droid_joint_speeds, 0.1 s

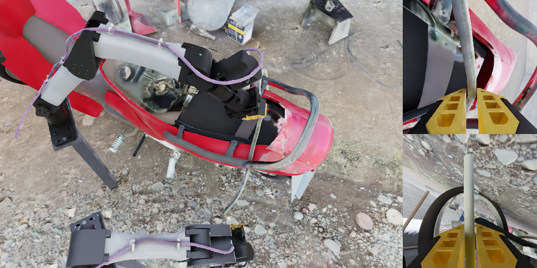R joints -21 206 113 42 -43 107, 439 -274 204, 67 48 -57, -74 50 -45, 10. L joints -34 137 122 -32 -8 -83, 532 -108 727, 64 -28 -71, 53 -51 68, 10. Camera 202 -413 1292, 24 48 -85, 90 -45 0

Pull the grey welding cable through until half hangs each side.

[0.00, 0.00, 0.00, 0.00, 0.00, 0.00, 1.00, 0.00, 0.00, 0.00, 0.00, 0.00, 0.00, 1.00]
